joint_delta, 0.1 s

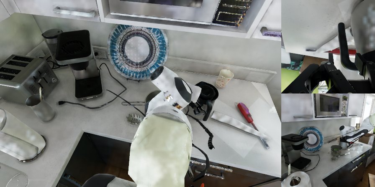R joints -28 10 -5 -110 -53 124 95, 472 -468 168, -17 -69 -70, 98 -17 -7, 43. Camera 132 -73 798, 62 -15 -77, -23 -97 0

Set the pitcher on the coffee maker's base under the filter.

R499516495506488511509501
